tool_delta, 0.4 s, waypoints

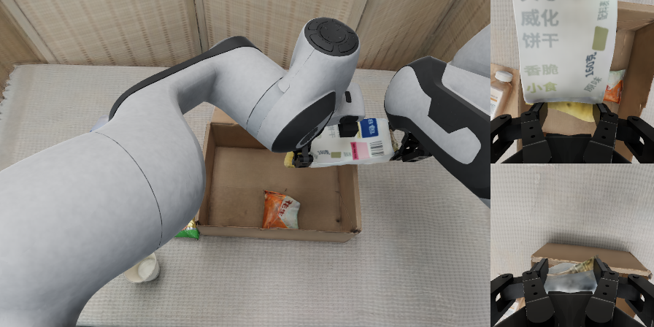R 313 650 341, -12 99 5, 4 6 -100, 55. L 107 654 329, 0 100 4, 5 4 -100, 55. Camera 876, 0 91 41, 100 0 0

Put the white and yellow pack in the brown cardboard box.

R375481542507503511499 L414464524505504512501
